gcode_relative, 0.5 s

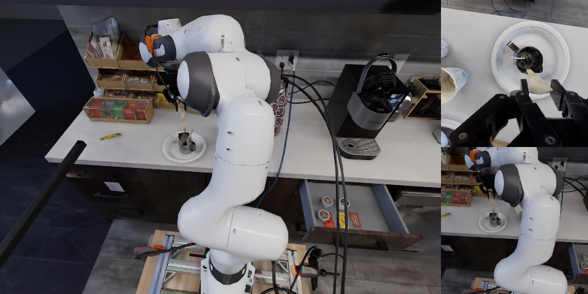R 547 266 252, -18 -5 -98, -16 99 -2, 34. Camera -204 2 852, 67 8 -74, 12 -99 0

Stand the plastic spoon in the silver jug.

G91 G1 X-3.8 Y-0.7 Z-50.7 A-0.1 B0.6 C0.2 S0.3
